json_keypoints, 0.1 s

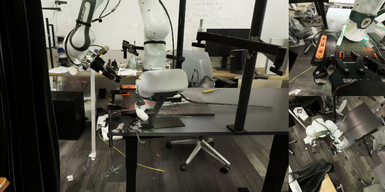R 190 -94 118, -81 -1 -59, -3 100 3, 55. Camera 75 1127 435, -2 -95 -32, -100 2 0
{"arm": {"points": [286.3, -92.9, 189.1, 190.8, -131.1, 116.9, 188.3, -56.5, 119.4]}}

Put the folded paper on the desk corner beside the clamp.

{"arm": {"points": [272.3, -4.5, 183.4, 170.5, -34.7, 121.0, 165.2, 20.6, 127.9]}}
